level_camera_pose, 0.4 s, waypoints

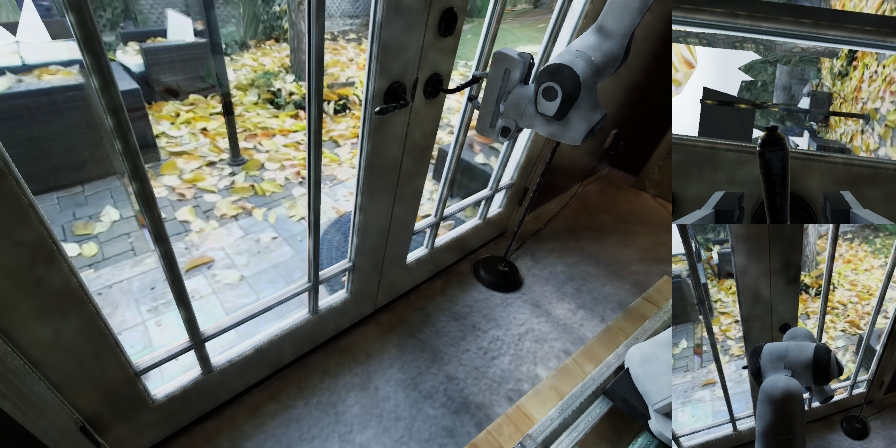R 351 264 884, -59 -1 80, 8 99 8, 42. Camera 442, 2 62 78, 100 -3 0
R588566471441499580508599508042

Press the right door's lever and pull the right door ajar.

R586567474441499581508599506000
